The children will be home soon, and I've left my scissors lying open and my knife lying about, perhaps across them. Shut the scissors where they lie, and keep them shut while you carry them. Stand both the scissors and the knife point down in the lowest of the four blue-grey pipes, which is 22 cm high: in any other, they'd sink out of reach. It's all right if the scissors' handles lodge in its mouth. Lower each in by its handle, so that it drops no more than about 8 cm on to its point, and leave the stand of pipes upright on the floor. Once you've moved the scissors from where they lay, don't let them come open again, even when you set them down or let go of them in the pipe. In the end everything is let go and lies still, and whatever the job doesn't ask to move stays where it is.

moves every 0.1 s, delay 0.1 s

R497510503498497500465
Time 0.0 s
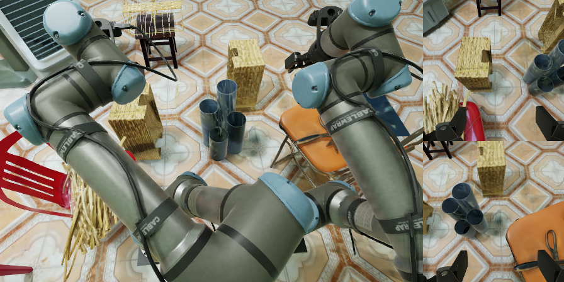C556 R571624400496586550600501507088 L432625388495586551600501509088

R495519506496493500465
R505534503491486498465
R517542496487480497481
R525543491483475495500
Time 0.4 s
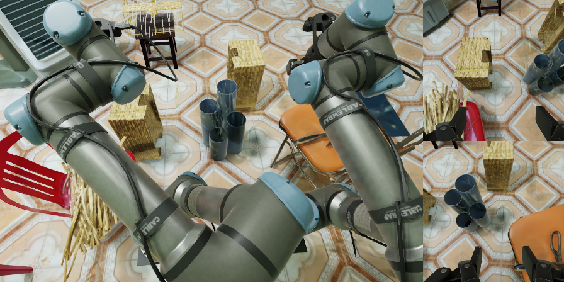C556 R571632401492590544598500518054 L432625388495586551600501509088

R523538490481473494500
R521530491482472492500
R519528491483471491500
R517525492484471489500
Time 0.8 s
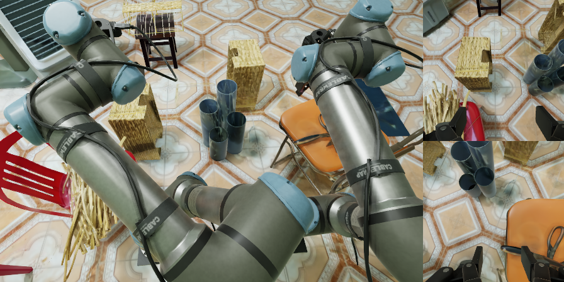C556 R580645397489598519586500550053 L432625388495586551600501509088

R516524493485471488500
R516523494487471487500
R515524495489470487500
R515524495491469486500
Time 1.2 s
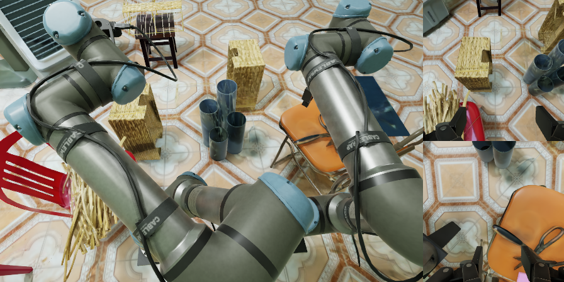C556 R586654394501600499563500578053 L432625388495586551600501509088

R514526494492469485500
R515528494494469485500
R515529494495468486500
R516534495497467487500
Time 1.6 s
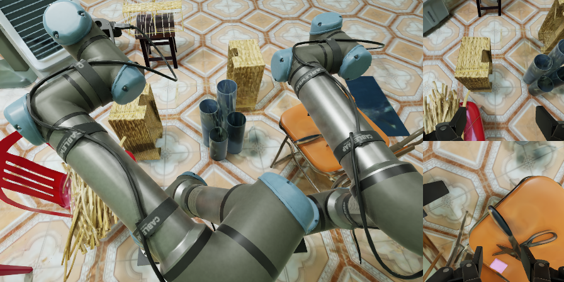C556 R591664392522597494528500596053 L432625388495586551600501509088

R515538495499467488500
R514546496500471491500
R513549496501474494500
R509546497500481497500
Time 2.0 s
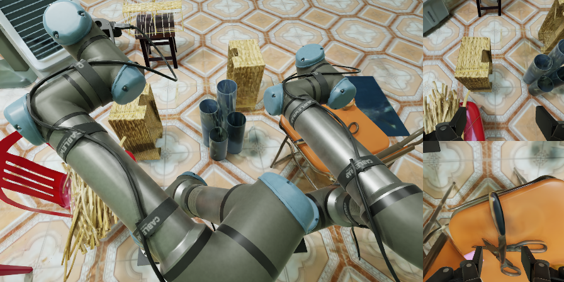C556 R597678391535593504489500599053 L432625388495586551600501509088

R505540498501485499500
R501522500500493500500
R500510500
hold
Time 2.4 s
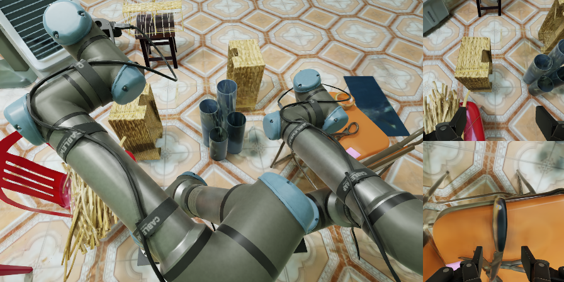C556 R599691390536593510473500596053 L432625388495586551600501509088

hold
hold
R500510501
R500520501
R500528501
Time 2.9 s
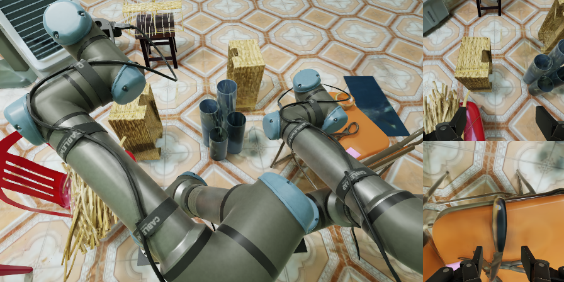C556 R599693390536593510473500596053 L432625388495586551600501509088

R500527500500501499500
R500524500
R500520500
R500516500
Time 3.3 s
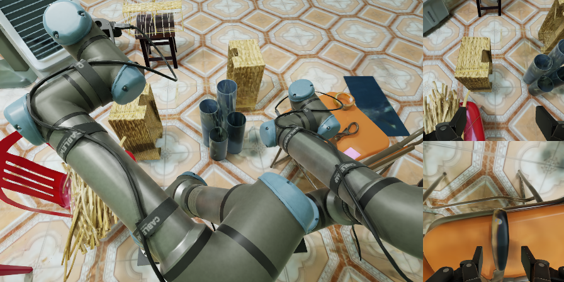C556 R599701390537593510474500597053 L432625388495586551600501509088

R500514500
R500511499
R500509500
R500507499
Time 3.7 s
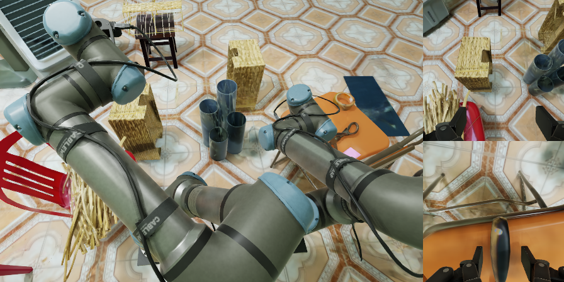C556 R599706390537593510474500597053 L432625388495586551600501509088

R500507500
R500504499
R500502500
hold
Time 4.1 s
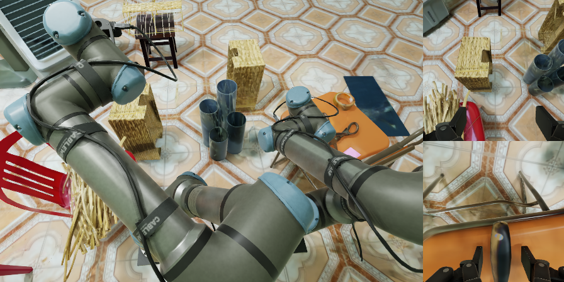C556 R599708390537593510474500597053 L432625388495586551600501509088

hold
R500501499500499500460
R500501498500499501460
R500501499500499501460
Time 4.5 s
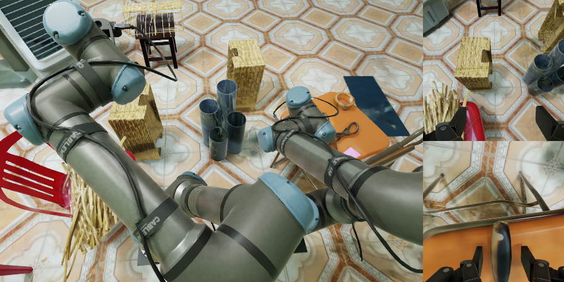C556 R599708390537593510474500596044 L432625388495586551600501509088

R501500500500500501464
R501501500500500500473
R501500500500500500473
R500500500500500500473
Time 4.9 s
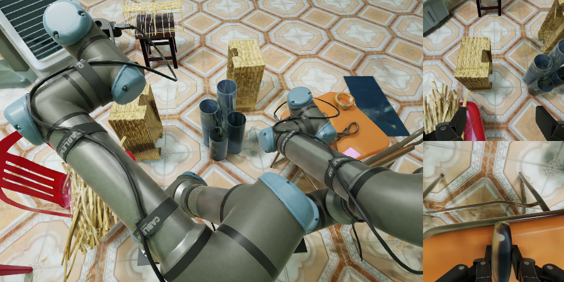C556 R599708390536593510473500596028 L432625388495586551600501509088

hold
R498489500499502500490
R496477501499504500490
R487461506500507500490
R479454510501509501490
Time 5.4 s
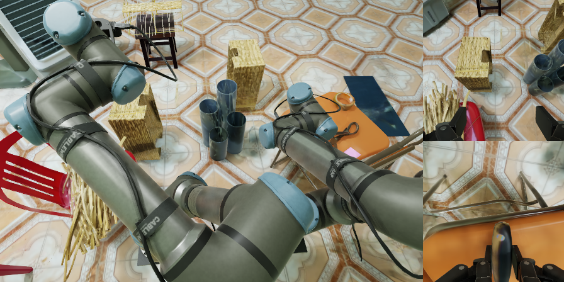C556 R598704390536593508476501597028 L432625388495586551600501509088

R463452518501514506490
R452453522500518510490
R443463527501523515490
R442471528502526516490
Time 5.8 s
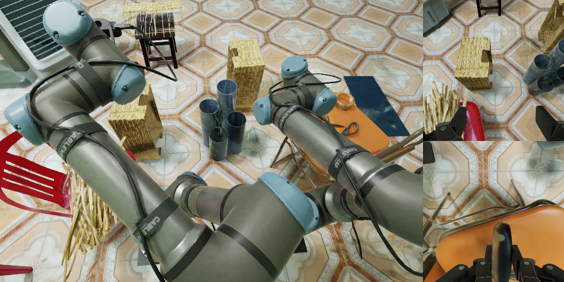C556 R584687396529596502494500600028 L432625388495586551600501509088

R446483527504528518490
R450487526505527519490
R454493525508526520490
R457496525509526520490
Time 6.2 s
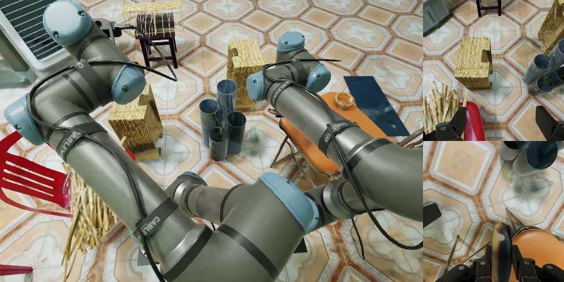C556 R567681404510599499524498597028 L432625388495586551600501509088

R460500524511526519490
R462502523512525518490
R462505523515524518490
R462505524517523517490
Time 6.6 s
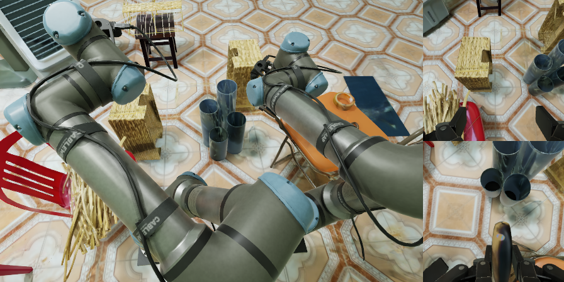C556 R550681414486598516558496581028 L432625388495586551600501509088

R463509524519523516490
R463510525520523515490
R463514527522522514490
R462517529523521512490
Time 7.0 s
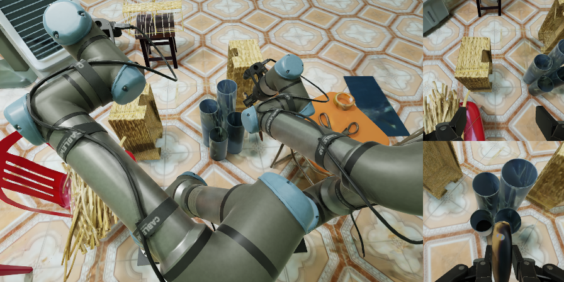C556 R536684423475586544580493560028 L432625388495586551600501509088

R459524532524520510490
R456529534525520509490
R456537537523517507490
R457542538521515505490
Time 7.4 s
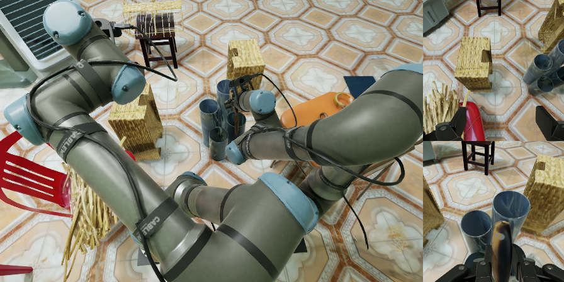C556 R521692434480565573593490535028 L432625388495586551600501509087

R466544536515511503490
R471541532512509502490
R483534525508504501490
R487529520506501500490
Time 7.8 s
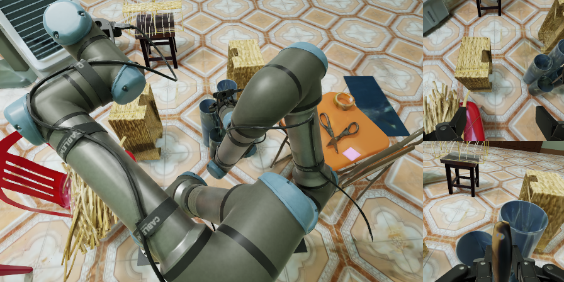C556 R509708447488549586597489519028 L432625388495586551600501509087

R496516511
R498507506
hold
hold
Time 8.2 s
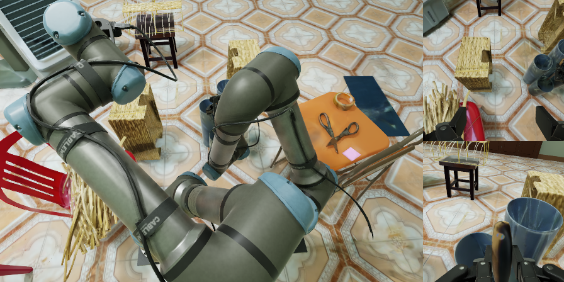C556 R507713450488546588597488519028 L432625388495586551600501509087

hold
R501511500
R501524499
R501539498501501500490
R501544498
R500548497
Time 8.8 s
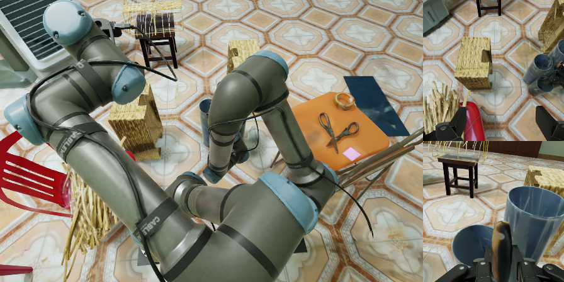C556 R507720450489545588598488519028 L432625388495586551600501509087

R500548497
R500544497
R500541497
R500536497
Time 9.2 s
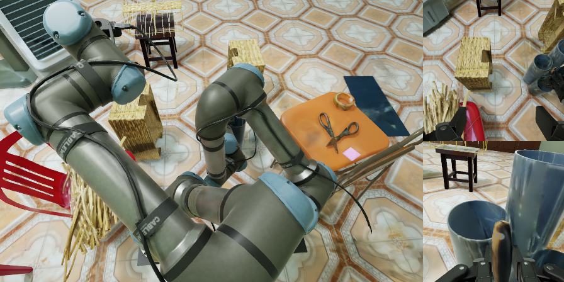C556 R507739449489545589598488518028 L432625388495586551600501509087

R500533497
R500528498
R500526498
R500522498
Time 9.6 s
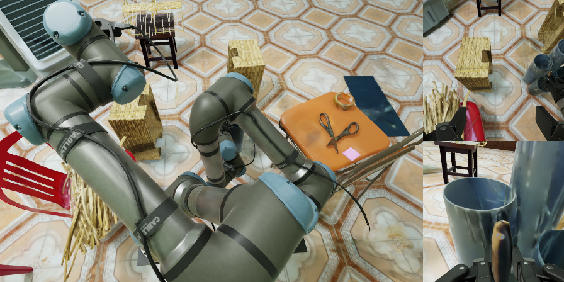C556 R508751448489545589598488518028 L432625388495586551600501509087

R500520498
R499517499
R499516499
R500514499
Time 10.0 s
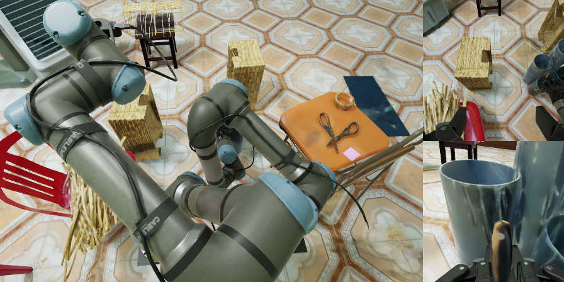C556 R508758448489545589598488518028 L432625388495586551600501509087

R500512499
R500511499
R500510499
R500506499
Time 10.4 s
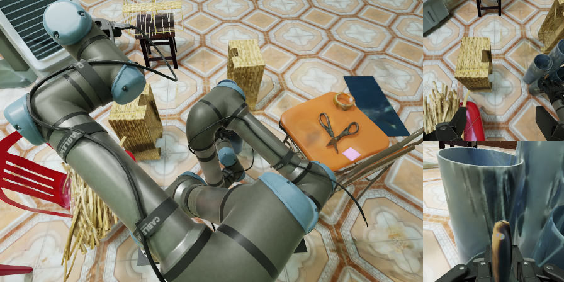C556 R508762448489545589598488518028 L432625388495586551600501509087

R499502500
hold
hold
R499500499500501500518
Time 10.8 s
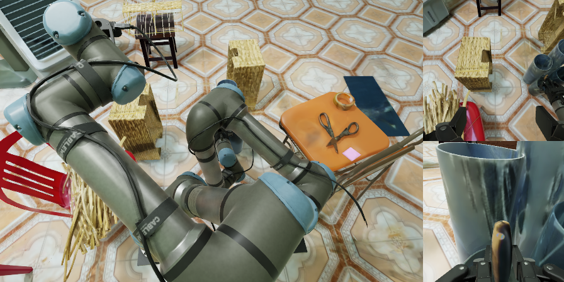C556 R508763448489545589598488518028 L432625388495586551600501509087

R499500499500501500518
R500499499500500500518
R501499499500500500513
R501497496
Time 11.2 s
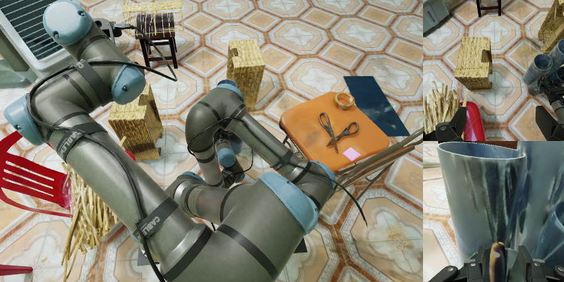C556 R508763447489545589598488518046 L432625388495586551600501509087

R501496493
R501494488
R501492486
R501488481
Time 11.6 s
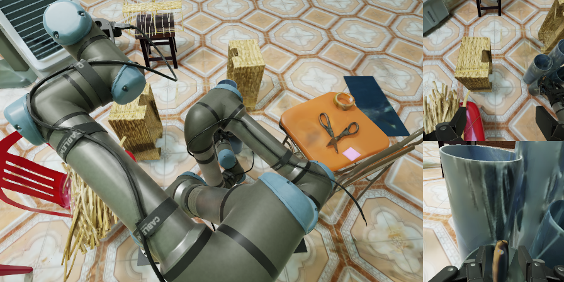C556 R508762444490545589598488517046 L432625388495586551600501509087

R502486478
R502483478
R502482481
R500487489
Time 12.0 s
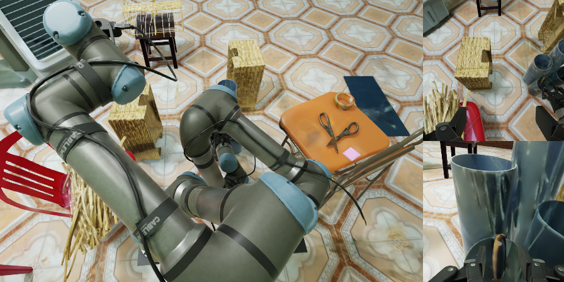C556 R509757437490545589598488517046 L432625388495586551600501509087

R500494495
hold
hold
hold
R506490497499500500521
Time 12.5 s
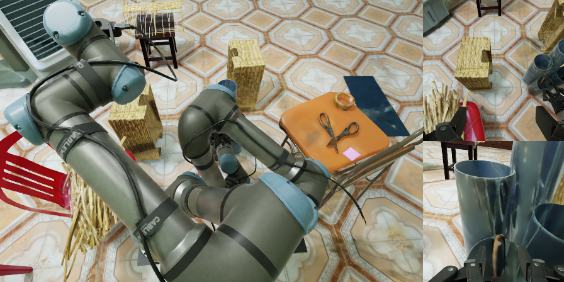C556 R509754435490545589598488517046 L432625388495586551600501509087

R512480493498500500521
R526465489496500500521
R535458487494501500508
R546450486491501500500
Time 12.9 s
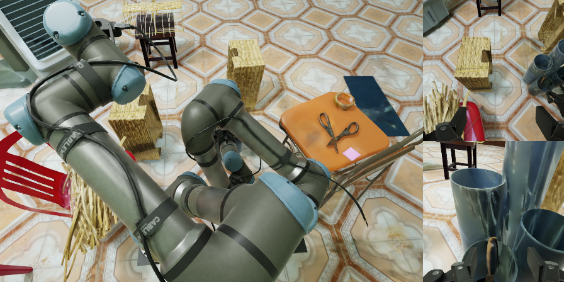C556 R513748433490547588598488518067 L432625388495586551600501509087

R549449485490501500500
R555449484487502499500
R555451484485504499500
R558452483482506499500
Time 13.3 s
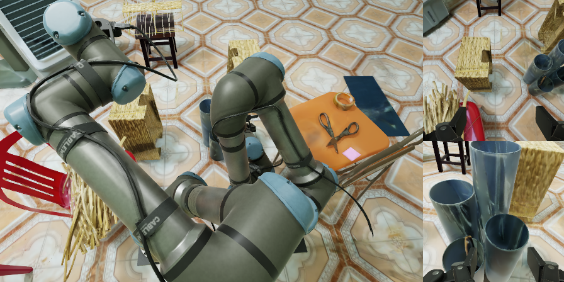C556 R530730428491557582598490518067 L432625388495586551600501509087

R558453483480508500500
R557457482479509500500
R538471488485507501500
R540471487484508501500
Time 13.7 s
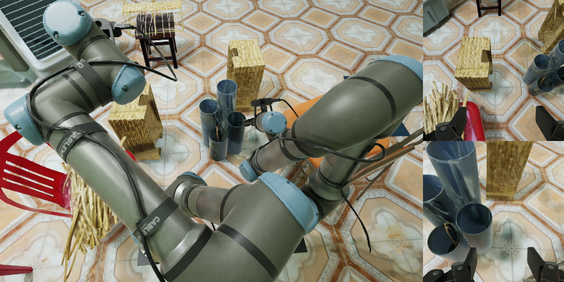C556 R553712421499577564599493510067 L432625388495586551600501509087

R546471485480511501500
R562457480475516502500
R563462478474517504500
R564464477475518505500
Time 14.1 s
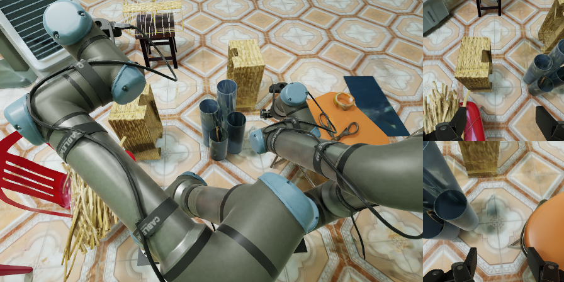C556 R571701416506591541600495497067 L432625388495586551600501509087

R565467476477517506500
R565470475479516506500
R567475474482514506500
R568478474484513506500
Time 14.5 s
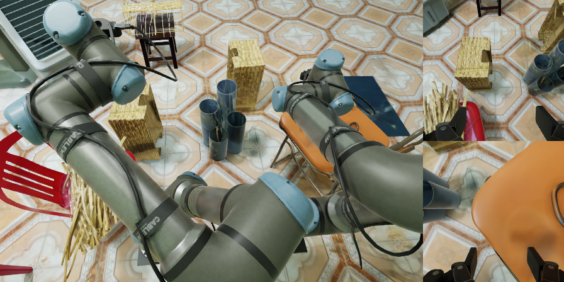C556 R594689407505599512597498477067 L432625388495586551600501509087

R568486472488510506500
R568492471490509505500
R561504472492506504500
R553512475493504503500
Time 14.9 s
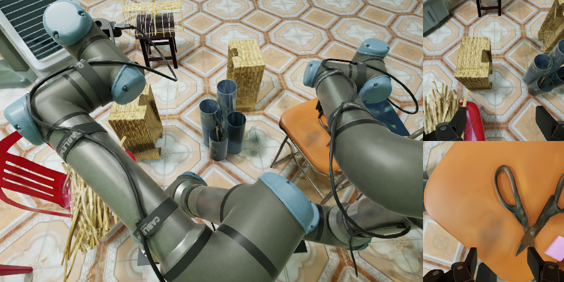C556 R619684397499600497593500465067 L432625388495586551600501509087

R535521482495502503500
R522525488497501502500
R509518496
R504509498
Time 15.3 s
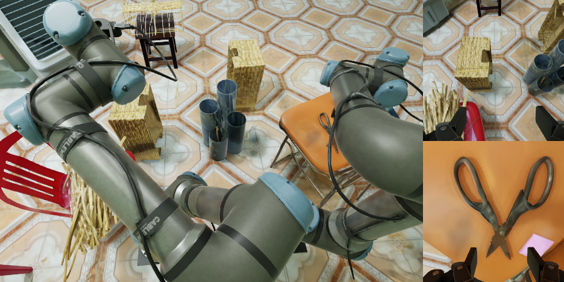C556 R631691392496600491592500462067 L432625388495586551600501509087

hold
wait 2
R500511499
R500521499499501500500
R500529498
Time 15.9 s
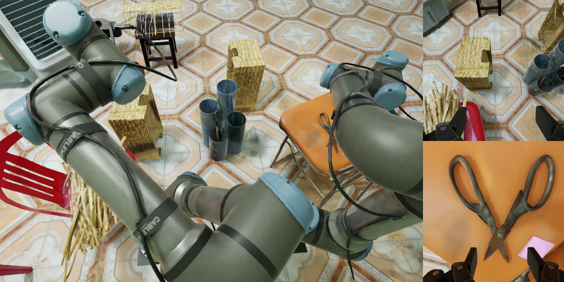C556 R632693391496599491592500462067 L432625388495586551600501509087

R500528499
R499525499
R499521499
R499516499
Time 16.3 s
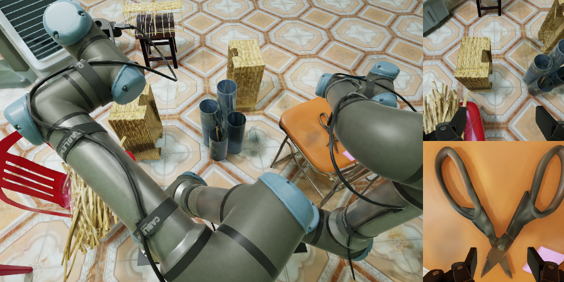C556 R632703391496599490592500461067 L432625388495586551600501509087

R500514499
R500512500
R500510500
R500508500
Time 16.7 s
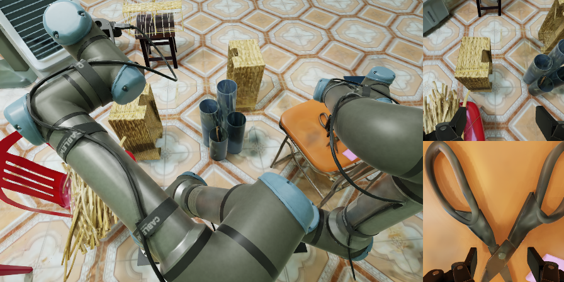C556 R632707391496599490592500461067 L432625388495586551600501509087

R499507499
R499505499
R499503499
hold
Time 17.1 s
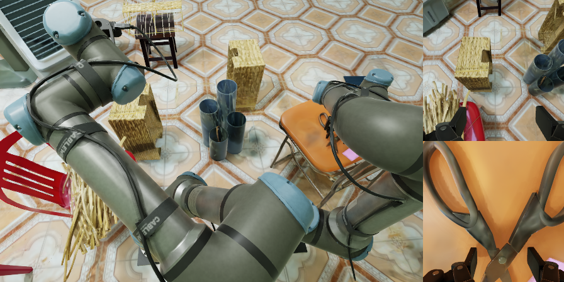C556 R632709391496599490592500461067 L432625388495586551600501509087

hold
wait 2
R500500500500501500484
R500499501500501500484
R500499501500501500473
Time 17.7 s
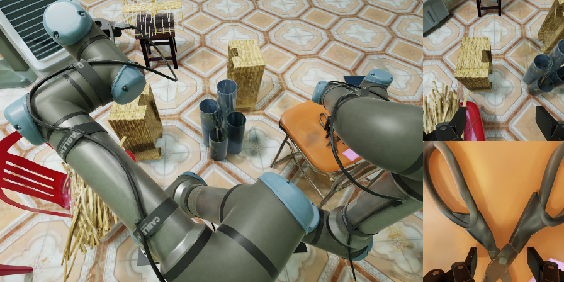C556 R631710391496599490592500461059 L432625388495586551600501509087

R500499500500500500488
R500499500500500500483
R500499501500500500493
R500499500500500500487
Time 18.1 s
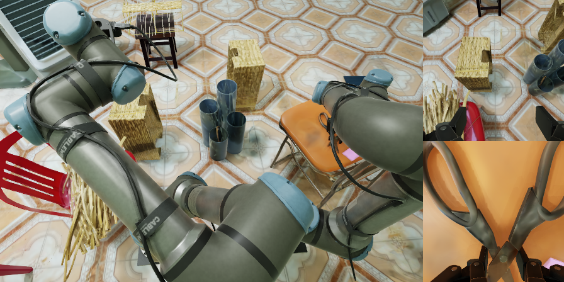C556 R631709391496599490592500460038 L432625388495586551600501509087

R500500500500500500491
R500500499500500500493
hold
hold
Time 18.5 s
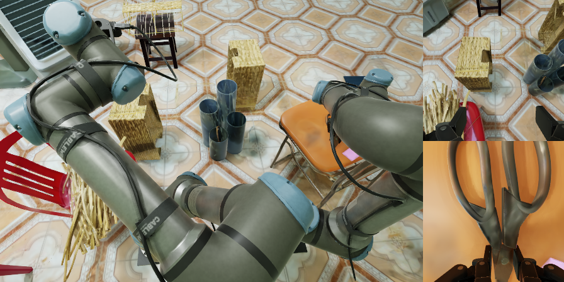C556 R631709391496599490592500460030 L432625388495586551600501509087

hold
R500500500500500500517
R500499500500500500517
R501490502500500500517
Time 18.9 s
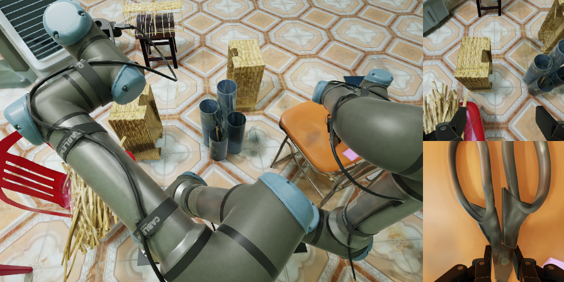C556 R631709391496599490592500460035 L432625388495586551600501509087

R501481503500500500506
R506471515497500501500
R510469525493500503500
R518474542487498506500
